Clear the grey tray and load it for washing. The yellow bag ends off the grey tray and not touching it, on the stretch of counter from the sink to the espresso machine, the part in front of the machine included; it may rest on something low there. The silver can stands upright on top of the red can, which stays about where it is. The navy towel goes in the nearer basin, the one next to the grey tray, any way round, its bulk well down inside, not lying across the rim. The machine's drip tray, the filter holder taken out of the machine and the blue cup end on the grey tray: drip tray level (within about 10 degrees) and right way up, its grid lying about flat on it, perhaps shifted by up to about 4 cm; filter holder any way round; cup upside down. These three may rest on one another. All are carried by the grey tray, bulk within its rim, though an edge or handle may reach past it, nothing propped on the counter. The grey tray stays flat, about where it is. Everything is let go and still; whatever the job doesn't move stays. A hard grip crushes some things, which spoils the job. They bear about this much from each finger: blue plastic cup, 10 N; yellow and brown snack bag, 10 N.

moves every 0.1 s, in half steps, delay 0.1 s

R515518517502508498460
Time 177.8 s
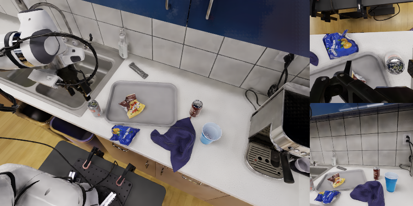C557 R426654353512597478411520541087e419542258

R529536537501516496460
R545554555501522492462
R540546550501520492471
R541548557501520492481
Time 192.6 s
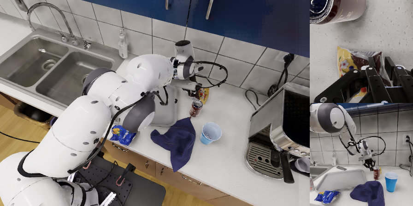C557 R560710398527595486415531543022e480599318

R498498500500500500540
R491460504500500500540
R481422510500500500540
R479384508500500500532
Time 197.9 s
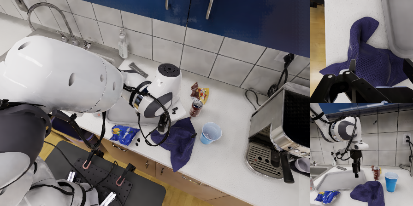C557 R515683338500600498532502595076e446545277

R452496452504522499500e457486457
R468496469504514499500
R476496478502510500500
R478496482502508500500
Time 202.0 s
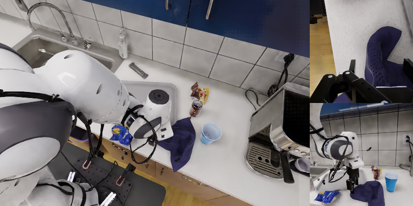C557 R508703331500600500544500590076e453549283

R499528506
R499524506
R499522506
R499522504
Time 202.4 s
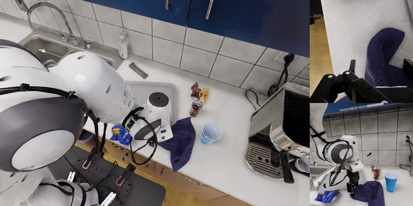C557 R508708331500600500544500590076e456551286

R499522504
R499516504
R499508504
R499502504
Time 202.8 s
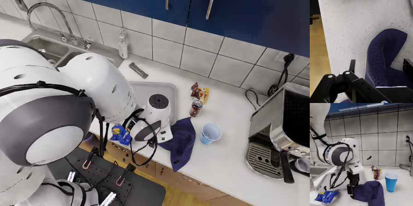C557 R508710331500600500544500590076e458552288

R499500504
R499500504
hold
hold
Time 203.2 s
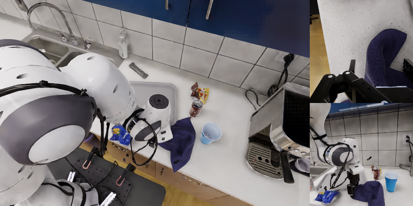C557 R508711331500600500544500590076e458552288

hold
hold
hold
hold
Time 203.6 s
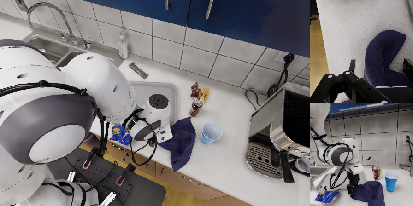C557 R508711332500600500543500590076e458553288

hold
hold
hold
hold
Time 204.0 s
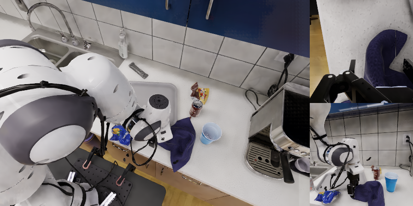C557 R508711331500600500543500590076e458553288

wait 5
R500498498500500500460
R500496498500500500460
R500496498500500500460
R500496498500500500460
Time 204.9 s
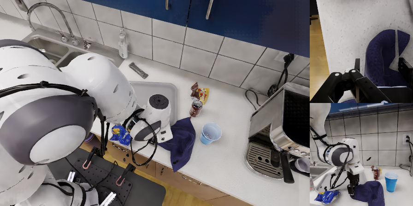C557 R508711331500600500543500590058e458553288

R500496498500500500460
R498496500500500500460
R500448500500498500460
R502402502500498500460
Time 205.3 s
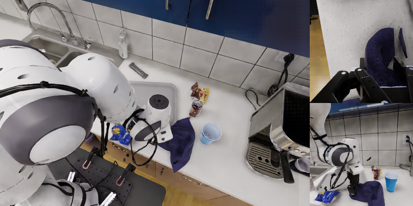C557 R508710332500600501543499590049e456551286

R502356500
R499326496498500500460
R499314492498500500460
R496312489498500500460
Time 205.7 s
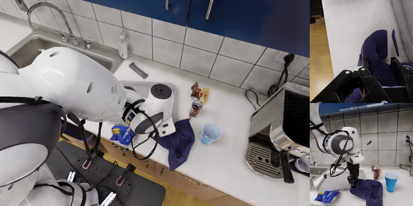C557 R509694333500600501543499590040e448546278

R484320493498498498460
R473328499498496498490
R446346516498490498490
R423360533497486496490
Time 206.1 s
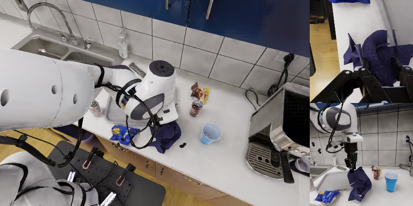C557 R508668335499600503542498591040e433542264

R410394541497484496490
R408422542498488498490
R412442539498490498490
R434462527
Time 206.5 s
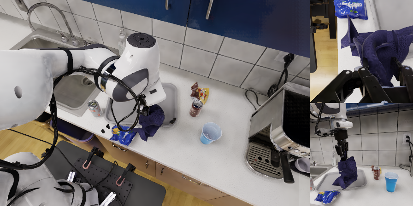C557 R496653342501600503532497595040e423542256

R434466529500496500490
R431466531500494502490
R421462537500492502490
R432466529
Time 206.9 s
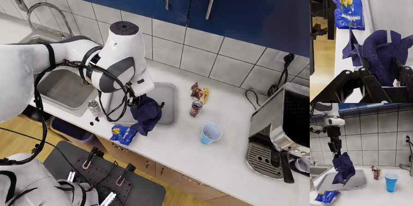C557 R486649347501600504525496597040e420542253

R431464531500496500490
R427464534500494500490
R418464542500492500490
R431468533
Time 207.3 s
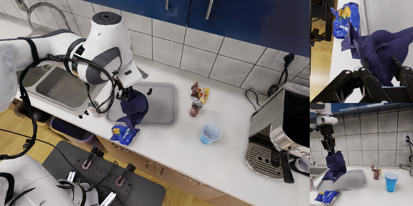C557 R476646353501600505519495598040e417543251

R429470534500496500490
R427472536500494502490
R420470541500492502490
R433474533
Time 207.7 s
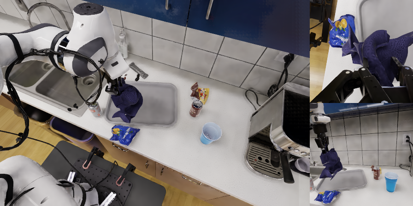C557 R464642360502600507511493599040e416543250

R431474535500494500490
R428476538500494500490
R419478544500492500490
R431482535500494502490
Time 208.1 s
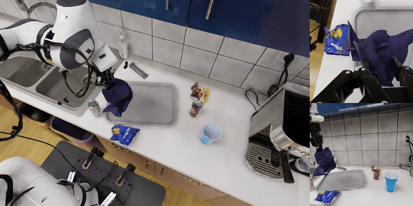C557 R454640365502600508504492600040e416543250

R430484539498494502490
R427486544498492502490
R420488552498492502490
R431490545498494502490
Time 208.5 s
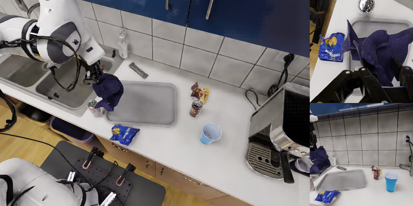C557 R445638370502600509497491600040e416543250

R430492548498494502490
R428494550500492502490
R419494556500490502490
R432494549500494502490
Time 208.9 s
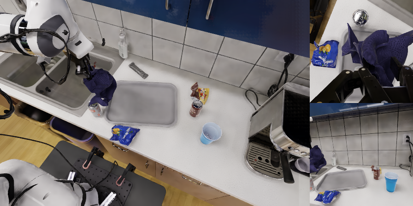C557 R434638375502599510490490599040e416542253

R431498554502494502490
R430500560502492502490
R423502565502490502490
R437500556500494500490
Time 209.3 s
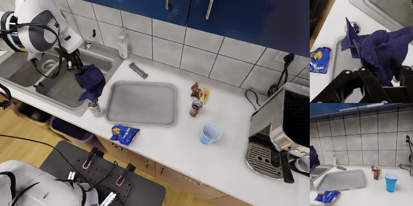C557 R423638381501599511482489598040e417542258

R438504560500494500490
R439506564502492498490
R434510573503490495490
R447510563501492496490
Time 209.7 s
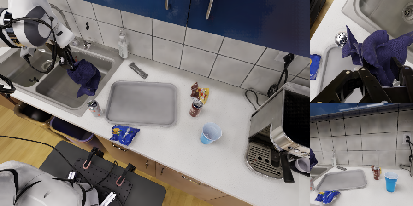C557 R413639388499599513476488596040e419542264

R447516567501492496490
R448518573501492496490
R442522580501490496490
R450520570502494498490
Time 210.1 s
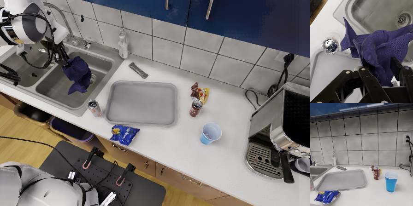C557 R404641395499599514468487594039e421543272

R453526574502494498490
R456532579504494497490
R453538586503492495490
R459534575502494498490
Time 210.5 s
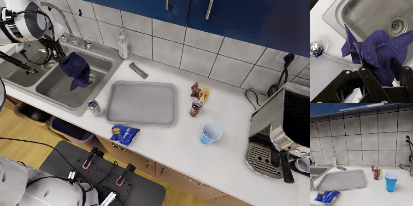C557 R397645404498599515462486591039e424545282

R462540578502494498490
R467546584502496498490
R468554589503494495490
R474546578
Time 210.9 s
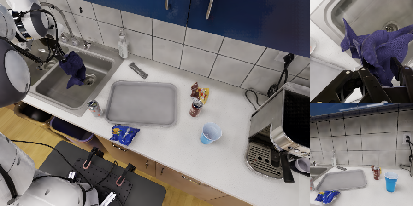C557 R391650412497599515456485589039e427549293

R476554578502498498490
R478560579504498497490
R477566584503496495490
R481558573
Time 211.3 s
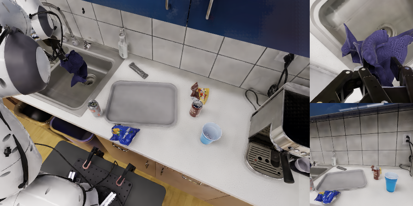C557 R387658421496599515452485586039e428554304

R483566570503500495490
R485572570503500495490
R487582570503500495490
R489570559503500495490
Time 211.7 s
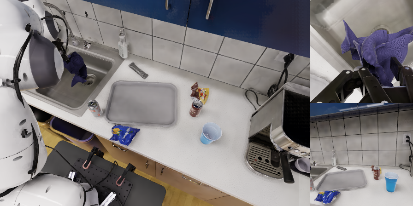C557 R384667428495599515449484585039e429561314

R492576554503502493490
R495582552505502493490
R497590549505502493490
R498576543505502493490
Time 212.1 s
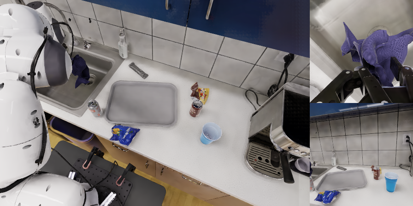C557 R383678434495599515447484584039e428569321

R499582539503504493490
R501586536503504493490
R503594536505506493490
R502580532505506493490
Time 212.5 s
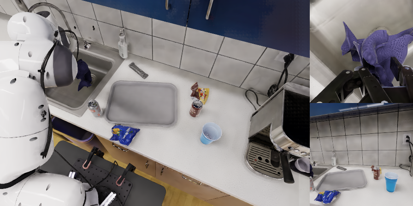C557 R382690436495599515447484583039e428576327

R492584524505506493490
R483584515505504493490
R474592511505504493490
R478574510505504493490
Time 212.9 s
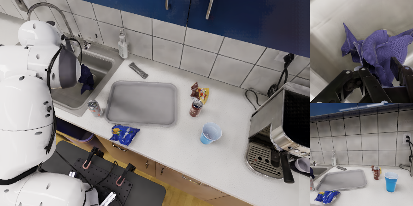C557 R381702437494599515447484583039e426582331

R468568502505504493490
R458564494504504491490
R448564483504504491490
R457554486504504491490
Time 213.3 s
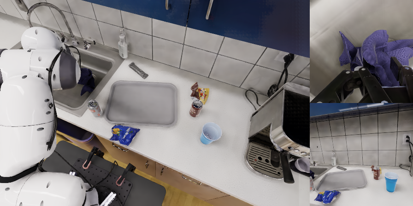C557 R375711435494599515447484583039e423587333

R457560486505504493490
R460566483505504493490
R460572481505504493490
R467566486504504491490
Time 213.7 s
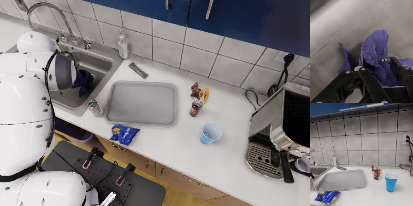C557 R367719431494599515447484584039e418591335

R469562487504504491490
R475554495505504493490
R480548500505504493490
R484542503505504493490
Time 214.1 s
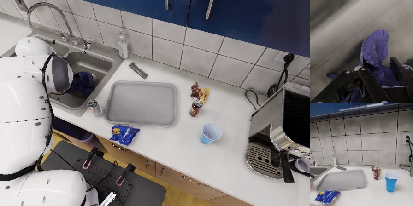C557 R361727427495599515448485584039e414595336

R489538504505502493490
R491532506507502493490
R491530508507502493490
R493528507507504493490
